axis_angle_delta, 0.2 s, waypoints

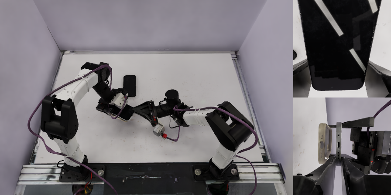R 244 58 166, -22 97 -14, 1 14 99, 8. L 285 166 127, -25 -44 -86, -87 50 -1, 75. Camera -165 3 966, 52 1 -86, -1 -100 -1

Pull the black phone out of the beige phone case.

right position: -1.3 -2.8 1.1; rotation: -0.03 -0.02 -1.00 1.4; gripper: 0.0
left position: 2.3 3.5 -1.5; rotation: 0.18 -0.98 0.12 0.7; gripper: 3.6
